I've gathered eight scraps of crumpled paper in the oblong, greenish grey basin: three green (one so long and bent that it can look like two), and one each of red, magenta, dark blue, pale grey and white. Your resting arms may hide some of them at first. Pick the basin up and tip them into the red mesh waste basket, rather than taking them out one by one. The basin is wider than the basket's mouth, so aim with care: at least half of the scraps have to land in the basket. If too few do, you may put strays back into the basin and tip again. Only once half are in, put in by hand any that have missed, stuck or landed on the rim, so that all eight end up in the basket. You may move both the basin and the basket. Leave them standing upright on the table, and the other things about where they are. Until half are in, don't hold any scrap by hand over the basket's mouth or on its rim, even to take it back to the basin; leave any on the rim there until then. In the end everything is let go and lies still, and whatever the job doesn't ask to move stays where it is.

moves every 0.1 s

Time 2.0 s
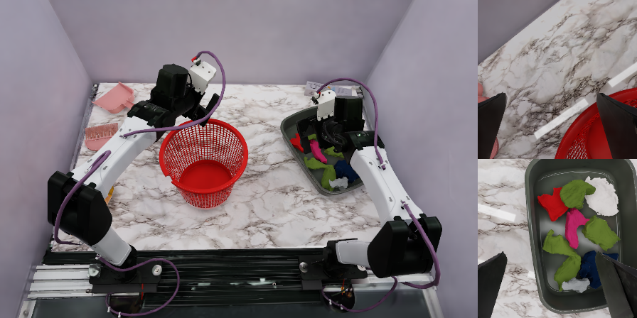C560 R571688385485567573593484534104 L477673402531549582584526452104

R499510497499498500460 L492496495502497498500
R497519495499497500460 L484493490504494496500
R495529493498496500460 L473487483506491493500
R493528494501495500467 L465471480511488491500
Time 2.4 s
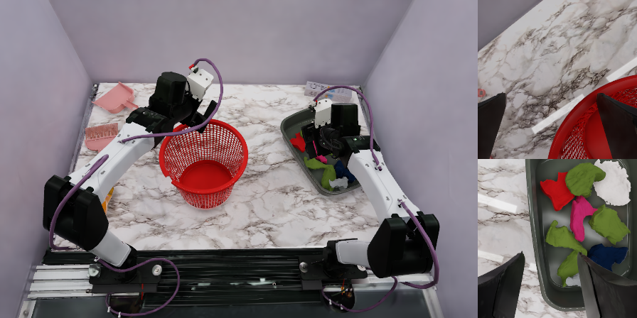C560 R571696382486571569592485535061 L475677399530551580585525453104

R492522498504495501472 L459463481513487490500
R491520500506495501486 L457463483514486490500
R490518501507495501500 L458467483513487490500
R488518501508495501500 L458473481512488491500
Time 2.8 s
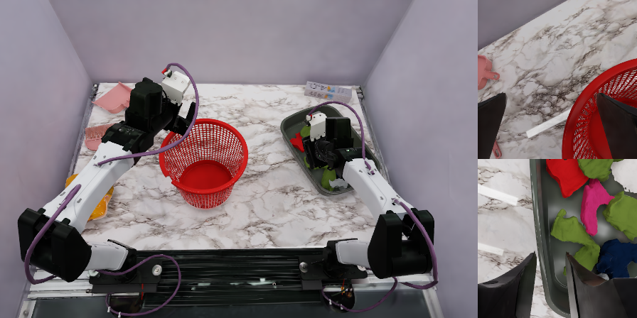C560 R571710377485575565592486538034 L461670390523542588592521466104

R489508504508495502500 L468478487510491493500
R490506506508495502500 L468480486510491493500
R491504508509495502500 L468483485510492493500
R491511506507494501500 L462487479510491493500
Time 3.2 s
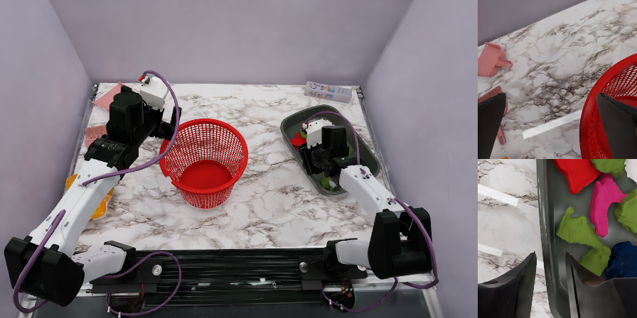C560 R570716376483574566591485539034 L450669384516537592595519476104

R492509504506495501500 L471485484509493494500
R492500507506495501500 L474485484510494494500
R492495509506496502500 L474489483510495494500
R492493508505496502500 L467498479509494494500
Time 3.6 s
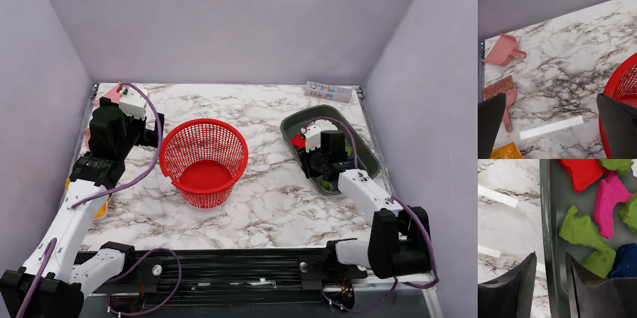C560 R569718376482572567590485541034 L440669378509532594598517485104

R493495507504497501500 L474494483508496494500
R494496505503497501500 L477493484510497495500
R494496505503497501500 L478496484510497495500
R495497504503497501500 L472505479509496495500
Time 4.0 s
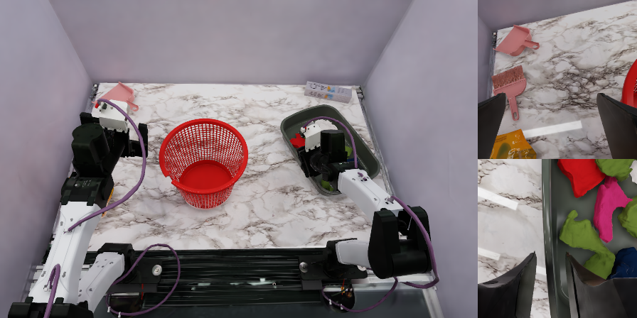C560 R569718377481571568590484541034 L430672371503527596599513493104

R496498503 L479499484509497496500
R497499502 L481497485510498496500
L482500484510498496500
L475507479510496496500
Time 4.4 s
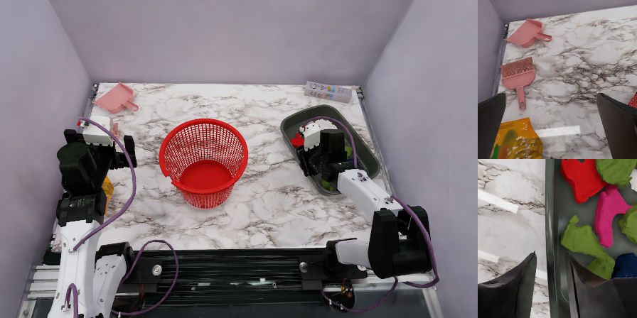C560 R568717377479570569589484543034 L421676364496523597600510502104

L481503484509498497500
L485502484509499498500
L485502484509500498500
L478509479509498498500
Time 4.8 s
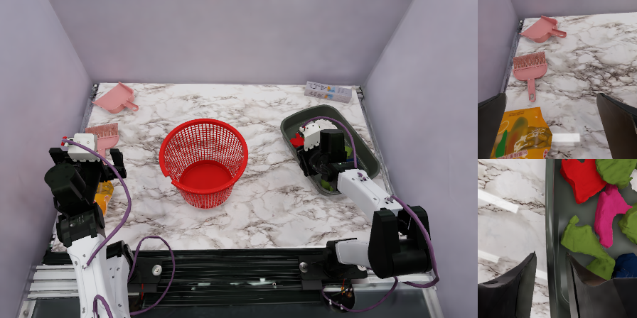C560 R567717377479570569589484543034 L413680357489517598599507510104

L484507484507499498500
L489505483508501499500
L492502483509502500500
L488507480509500499500
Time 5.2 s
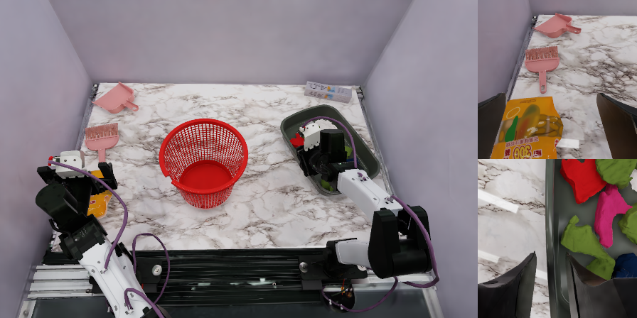C560 R567717377479570569589484543034 L405684350482512598598503518104

L488506481507499499500
L495503486507502500500
L500500489506504501500
L501500491506504501500
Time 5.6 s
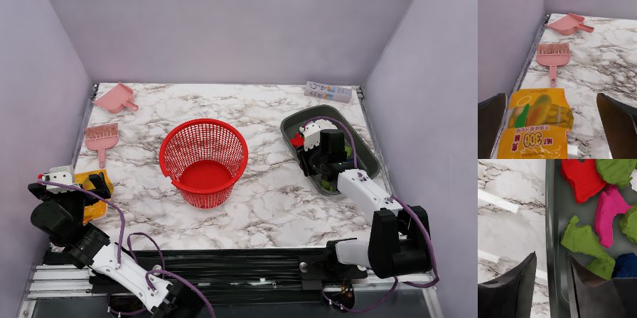C560 R567717377479570569589484543034 L400688345477508597597500523104

L501499492505503501500
L501498494504503501500
L501498494503503502500
L500499494503502501500
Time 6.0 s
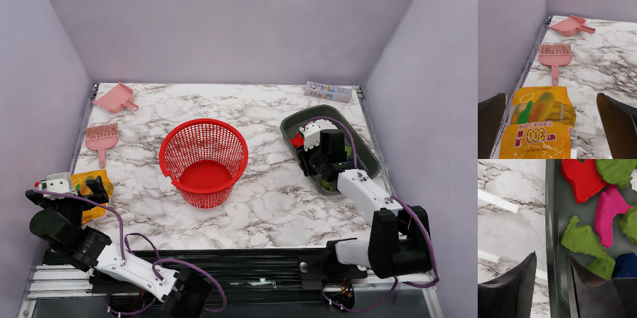C560 R567717377479570569589484543034 L399689342476505597597499524104

L500501494503501501500
L500501495
L501499497
L502497499
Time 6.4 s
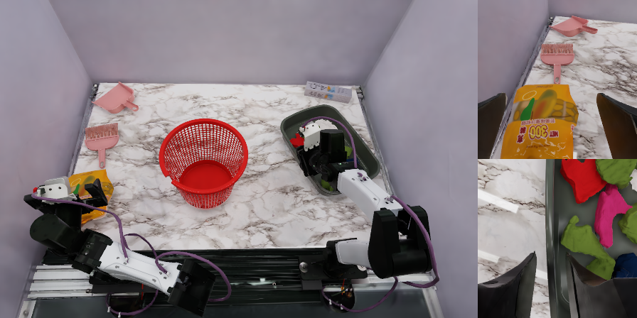C560 R567717377479570569589484543034 L398690340475504597597499525104

L502497500
L502498500
L501498500
hold
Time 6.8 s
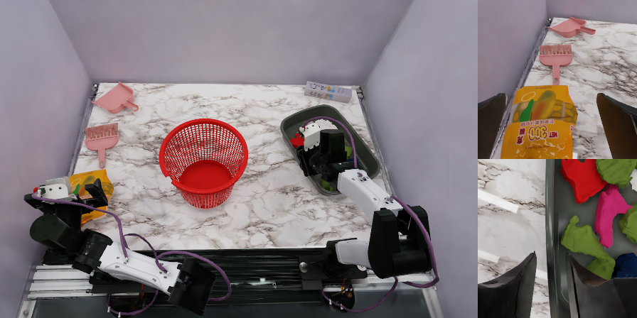C560 R567717377479570569589484543034 L399689341477503597597500523104

hold
hold
hold
hold
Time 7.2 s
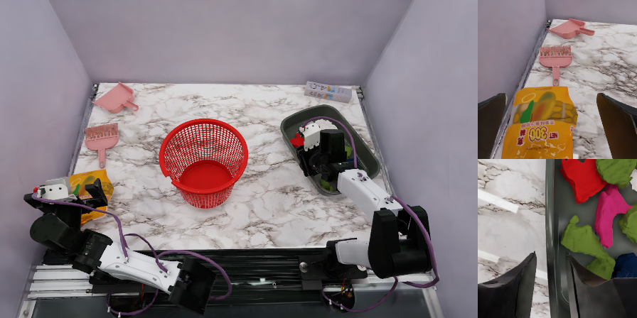C560 R567717377479570569589484543034 L399689340477502597597500523104

hold
R502513500
R503522501
R503524502
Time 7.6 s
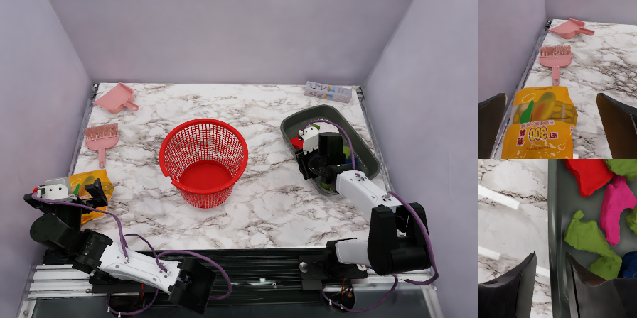C560 R568723375480573566589485544034 L399689340477502597597500523104

R502519506
R501509512506499501500
R502505514507499501500
R502504513506499501500
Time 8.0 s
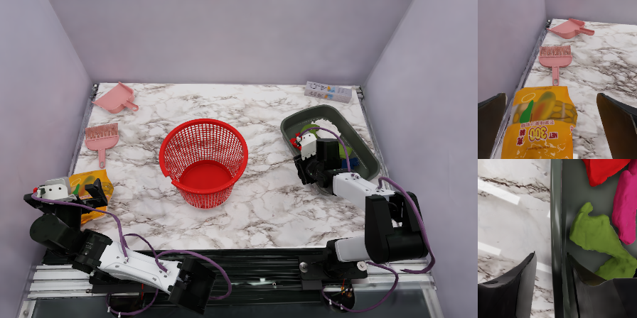C560 R568729375480574565589486544034 L399689341477502597597500523104

R501502512506499501500
R500501511506499501500
R500502510505499501500
R501503510505499501500
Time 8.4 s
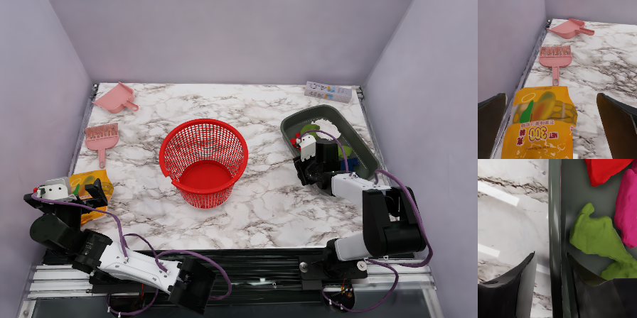C560 R569732376480573565589485544034 L399689341477502597597500523104

R501503510504499501500
R501499509504499501500
R500496509505499501500
R500493508505499501500
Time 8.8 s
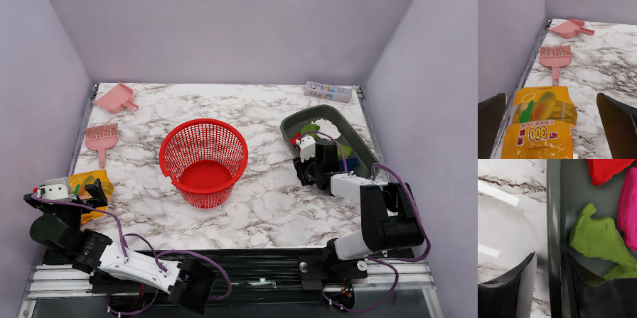C560 R569734376480573566589485544034 L399689340477502597597500523104

R500494507504499501500
R500494507504499501500
R500494507504499501500
R500494506503499501500
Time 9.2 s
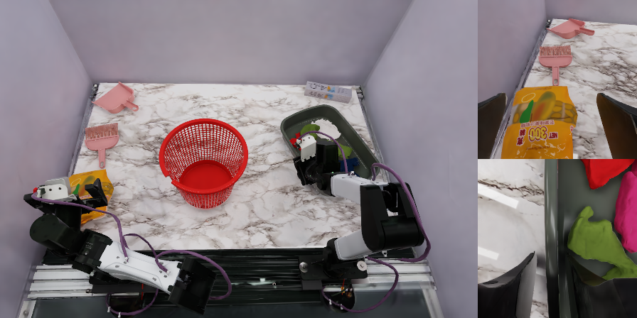C560 R569733377479571567589485544034 L399689340477502597597500523104

R500496504
R499497503
R499498502
R499498502
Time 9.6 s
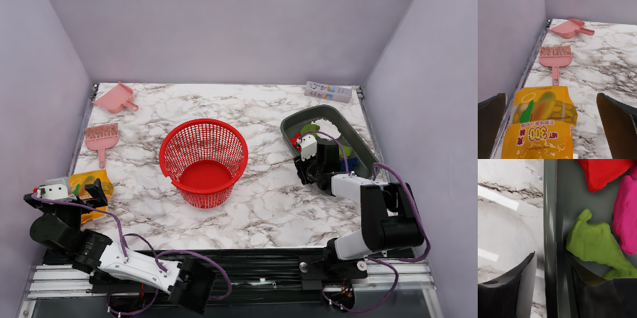C560 R569733378478571567588485544034 L399689340477502597597500523104

R500498502
R500498501
R500498501
R500498501
R500499501
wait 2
R500498501
hold
R500499501501500500467
R500498501501500500467
R500499501501500500480
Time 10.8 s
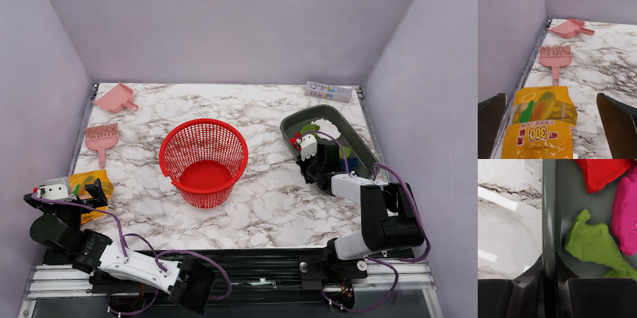C560 R569733378479570568588484544008 L399689340477502597597500523104

R499500500500501500493
R499499500500501500493
R500500500500501500493
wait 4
R499488499
R497477498500500501493
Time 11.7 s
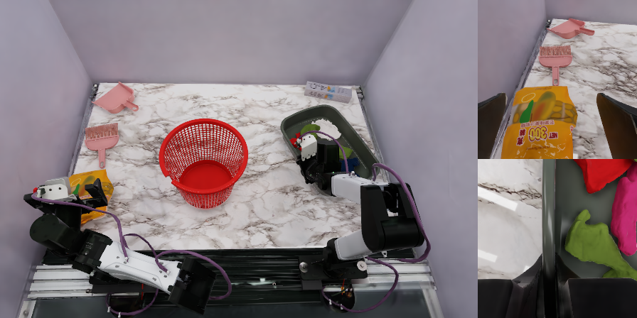C560 R569732377479571568589485544008 L399689340477502597597500523104

R490459495500499501493
R484445495501497500493
R478434495502495499493
R477432491502495499493
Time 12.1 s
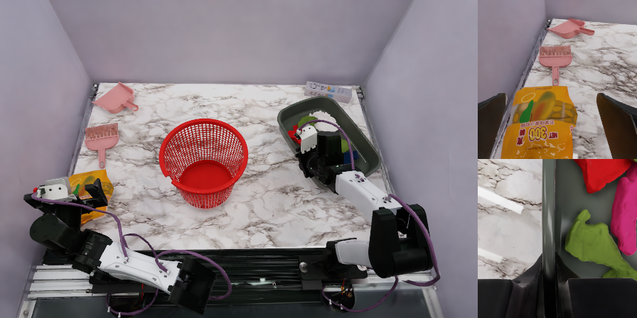C560 R563716376475568568587486546008 L399689340477503597597500523104

R479436486499495498493
R480441481497496497493
R478443479496496497493
R477443479497496496493
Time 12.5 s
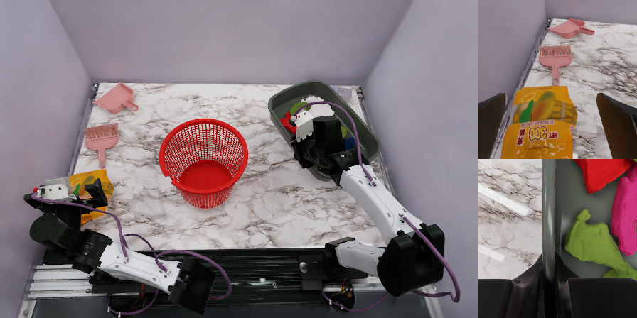C560 R554696373470568566584487552008 L399689340477503597597500523104

R476445477498495497493
R476446477499496497493
R478454479499496497493
R480460481499497497493
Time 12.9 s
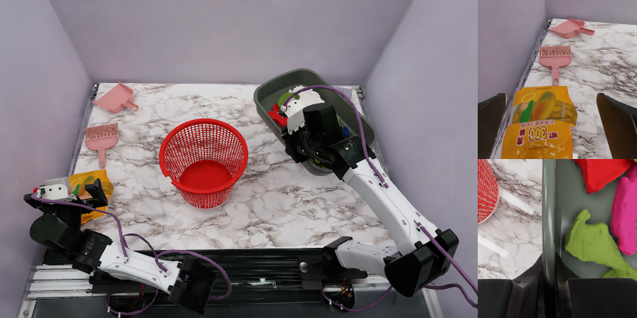C560 R544678366464568564580488558008 L399689340477503597597500523104

R491477489499499496493
R499493495499501496493
R505503500499502495493
R505503502500502496493
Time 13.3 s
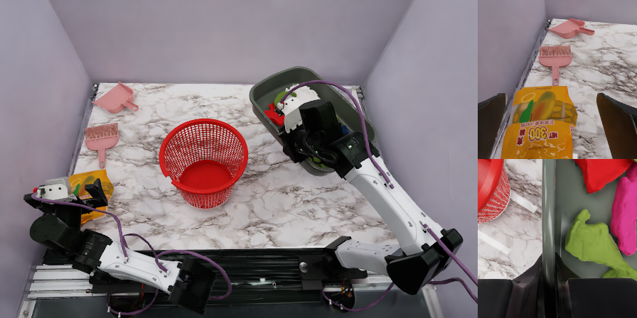C560 R542675363464569562580489559008 L399689340477503597597500523104

R503501504501501496493
R502500505502501497493
R501499505502500497493
R500498504
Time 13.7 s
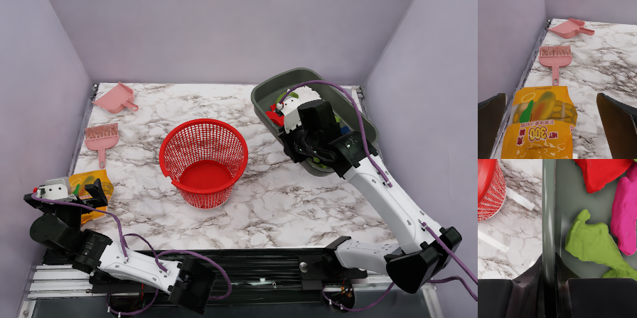C560 R543676364466571562580487558008 L399689340477503597597500523104

R500497503
R499496502
R499496502
R499496502
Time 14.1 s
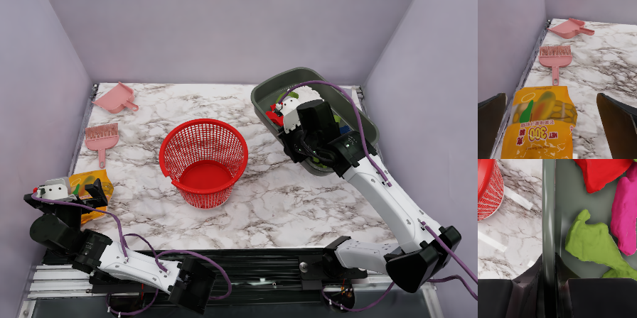C560 R543676364467571563580486558008 L399689340477503597597500523104

R499496502
R499497501
R499498501
hold
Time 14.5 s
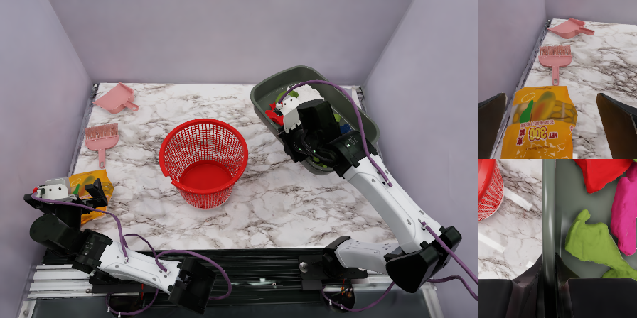C560 R543675364467570563580485559008 L399689340477503597597500523104

hold
R492490497500499501493
R485480493500498501493
R470470483500495502493
R462469473498494502493
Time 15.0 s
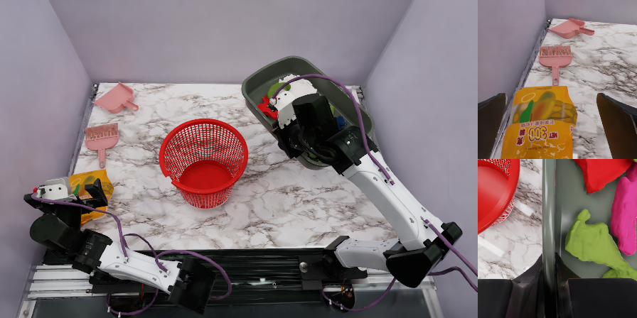C560 R535666363461566564576484563008 L399689340477503597597500523104

R463479468496495501493
R469488469494497500493
R475495472494499500493
R487501480494502499493
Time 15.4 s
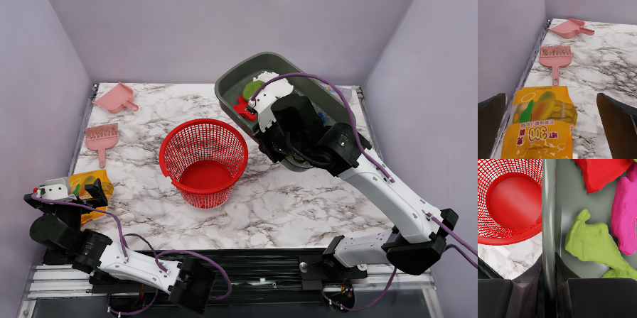C560 R521658354452565559569487571008 L399689340477503597597500523104

R485499481495501500493
R482496480496500501493
R474492477496498502493
R480496481497499502493
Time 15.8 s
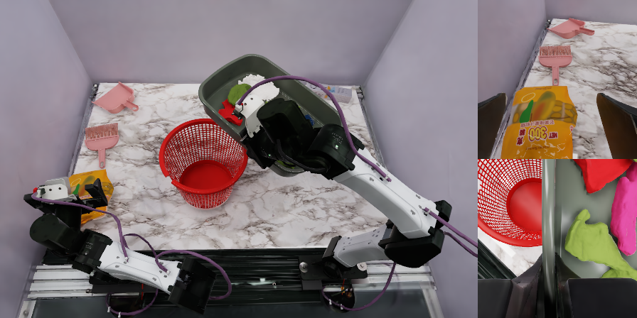C560 R513655347447564556566490575008 L399689340477503597597500523104

R480496482496499502493
R480497482496499502493
R472492479497497503493
R478496483497498502493
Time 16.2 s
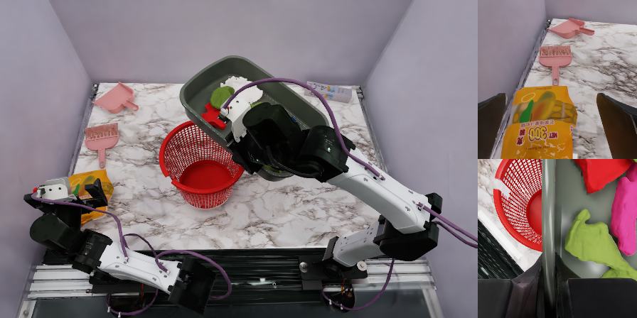C560 R504651341441562552561493579008 L399689340477503597597500523104

R478497484497499502493
R477495484497499503493
R470491480497497504493
R477495484497498503493
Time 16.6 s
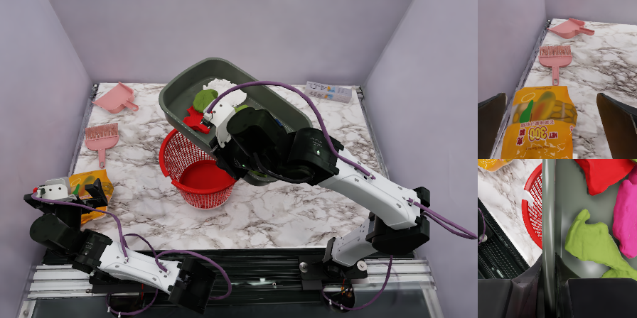C560 R494648335435559547557496582008 L399689340477503597597500523104

R477495484496498504493
R475495484496498504493
R467490480496496506493
R473493483497497505493
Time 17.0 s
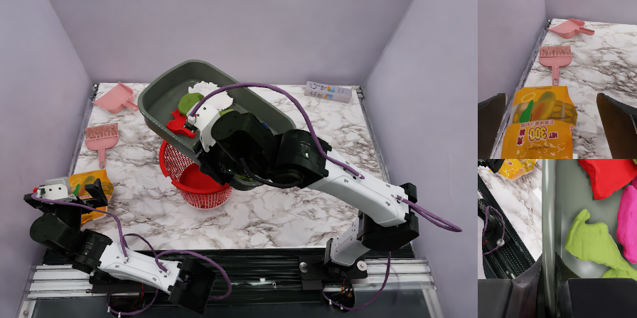C560 R487645331431557544553500585008 L399689340477503597597500523104

R473494483496496506493
R471492482495496507493
R464487478495494510493
R469489480495495509493
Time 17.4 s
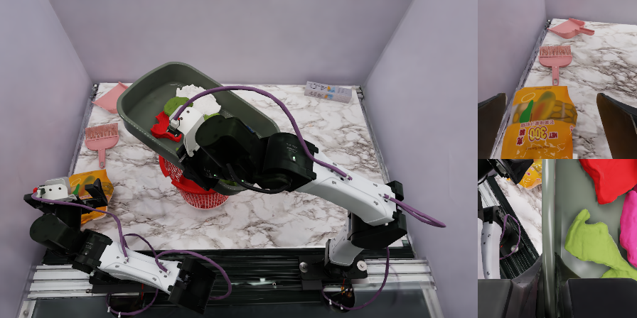C560 R477642325425553539548504588008 L399689340477503597597500523104

R468492477494493509493
R467491476493493510493
R461488473493491513493
R468490476494492511493
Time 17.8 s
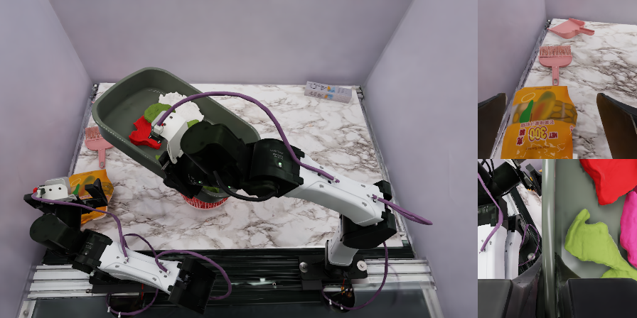C560 R468640319419549532542510590008 L399689340477503597597500523104

R466490476493491512493
R463489476492491513493
R457486472491490515493
R465488476492491513493
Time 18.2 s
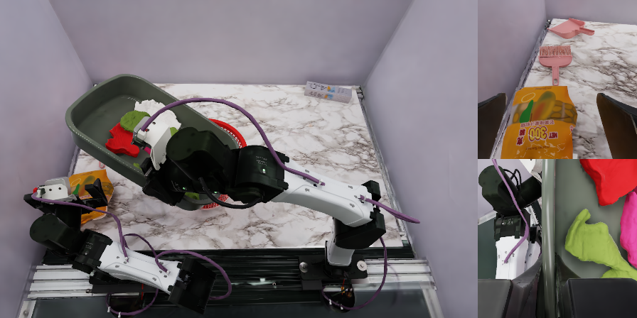C560 R460639315413543525535517592008 L399689340477503597597500523104

R464487477492491513493
R462484478492491513493
R456480478491490514493
R464483480492491512493
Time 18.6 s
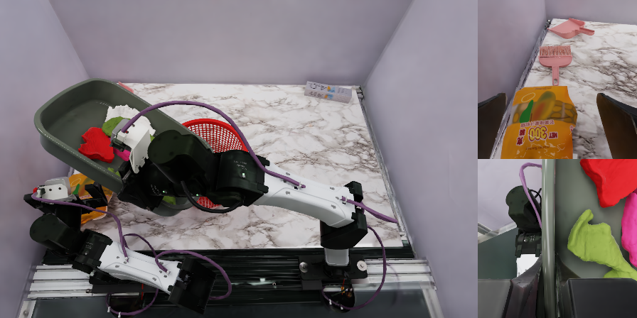C560 R449637310408535518527524593008 L399689340477503597597500523104

R477479487490491514493
R491472494487491518493
R507463504485493523493
R521461511483495526493
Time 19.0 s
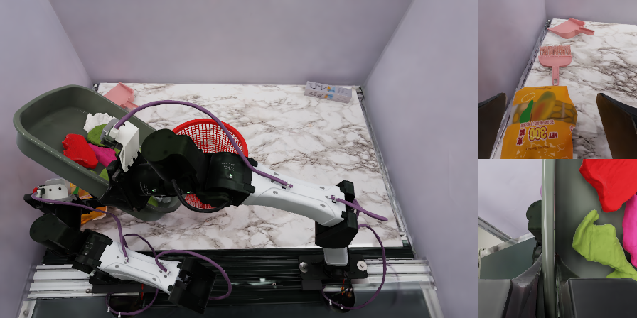C560 R442636309404526508518536591008 L399689340477503597597500523104

R535455517483497529493
R541443516483497534493
R541441512485496536493
R538449509486495534493
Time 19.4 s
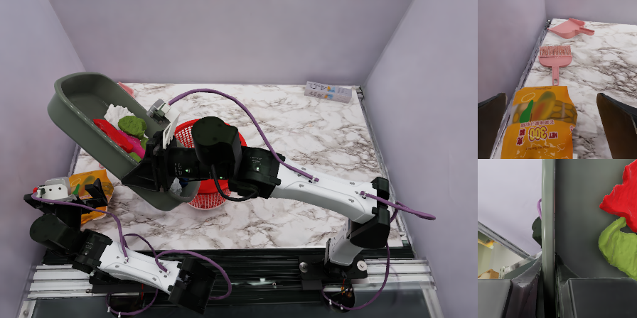C560 R452631316401509510513551585008 L399689340477503597597500523104

R535460508487494530493
R533470507487493527493
R533475507488493525493
R535477506489493525493
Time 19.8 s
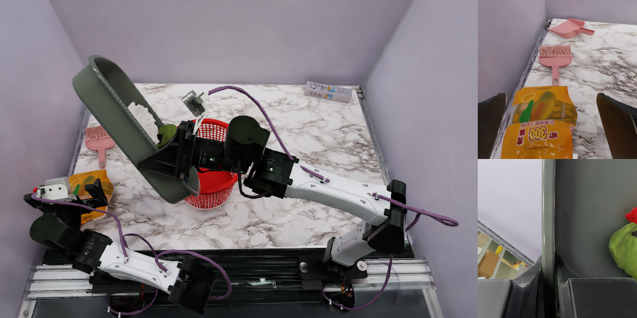C560 R461626324402486511499564577008 L399689340477503597597500523104

R538476506489494525493
R540475505490494525493
R542476506490494524493
R542479506490493524493
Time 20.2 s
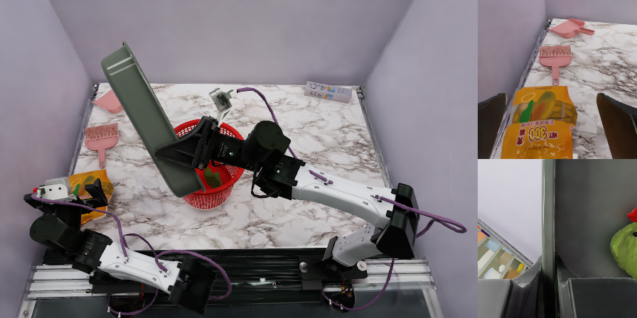C560 R469624330406469515487570570008 L399689340477503597597500523104

R544483507491493523493
R544486508491494523493
R545488507491494522493
R546488507491494522493
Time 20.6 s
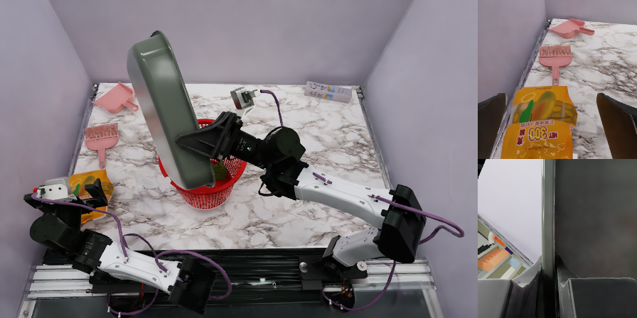C560 R479623337413454519475574563008 L399689340477503597597500523104

R545489505492494521493
R542491503493494519493
R536493500494494517493
R527495496496494512493
